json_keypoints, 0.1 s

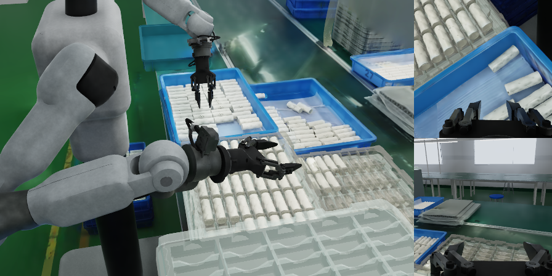R 418 -334 380, 94 25 -23, 26 -97 0, 89. L 350 243 195, -5 -50 -86, -82 51 -25, 41. Camera 85 -1005 926, 18 80 -57, 98 -21 0
{"right": {"points": [305.4, -364.3, 408.1, 404.0, -281.4, 379.9, 432.4, -387.1, 380.4]}, "left": {"points": [355.6, 303.1, 298.5, 324.7, 258.6, 187.2, 374.7, 227.6, 202.2]}}

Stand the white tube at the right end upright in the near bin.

{"left": {"points": [369.7, 288.8, 299.0, 334.6, 255.9, 185.1, 378.2, 217.3, 198.5]}}
